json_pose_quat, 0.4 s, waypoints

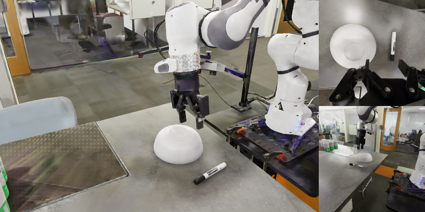R 538 41 139, -3 21 -98, -10 97 21, 73. Camera 984 602 582, -45 -76 -47, -86 51 0
{"arm": {"position": [0.538, 0.041, 0.139], "rotation": [0.007, 0.049, -0.993, -0.107], "gripper": 0.073}}

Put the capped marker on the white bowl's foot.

{"arm": {"position": [0.526, 0.099, 0.123], "rotation": [0.001, 0.057, -0.998, -0.039], "gripper": 0.067}}
